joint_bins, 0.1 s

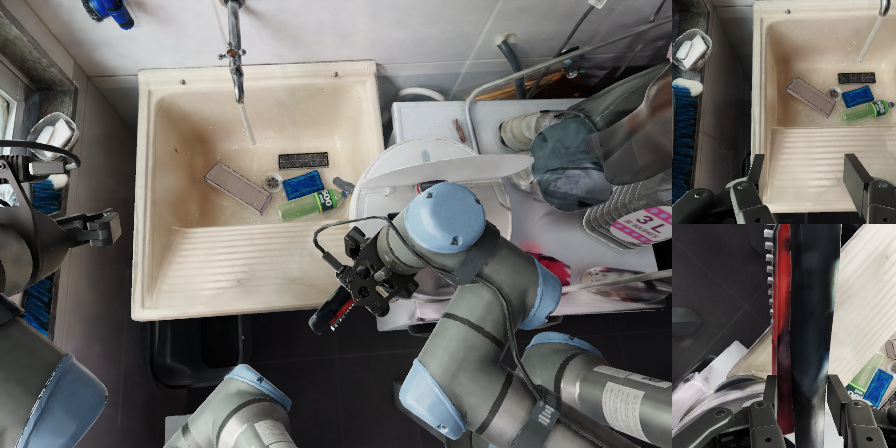R joints -38 -71 -123 -69 98 -82, 309 -43 237, -2 19 -98, 72 69 12, 36. L joints -46 -53 -110 -85 70 41, 371 334 430, 49 0 -87, -1 -100 -1, 55. Camera 189 47 980, 27 -6 -96, -7 -100 4

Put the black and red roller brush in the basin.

126 119 133 130 126 130 1 128 128 128 128 128 128 162
